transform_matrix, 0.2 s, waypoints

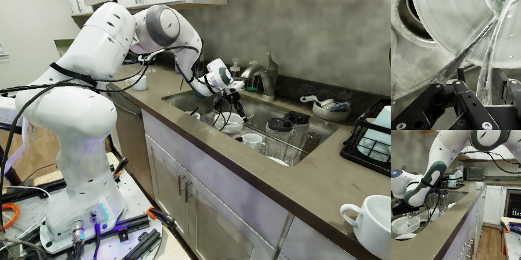R 769 51 -107, 33 -44 -84, 70 71 -10, 40. Camera -21 -494 349, 55 67 -50, 77 -63 0
matrix: -0.631 0.702 0.329 0.769 0.555 0.705 -0.441 0.051 -0.542 -0.096 -0.835 -0.107; gripper: 0.040

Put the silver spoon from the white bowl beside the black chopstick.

matrix: -0.627 0.696 0.350 0.781 0.554 0.715 -0.427 0.052 -0.547 -0.074 -0.834 -0.112
